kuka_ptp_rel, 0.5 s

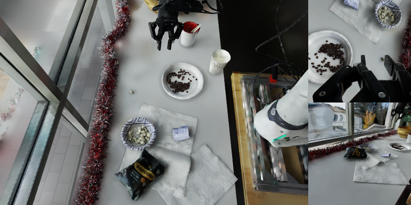R joints -27 11 -11 -119 29 112 14, 458 -220 262, 3 48 -87, 90 36 23, 40. Camera 451 331 851, 4 -46 -89, -100 -9 0

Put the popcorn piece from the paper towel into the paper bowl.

PTP_REL {A1 4.36, A2 3.56, A3 2.30, A4 4.86, A5 -3.38, A6 3.48, A7 2.85}
GRIP(39.8)
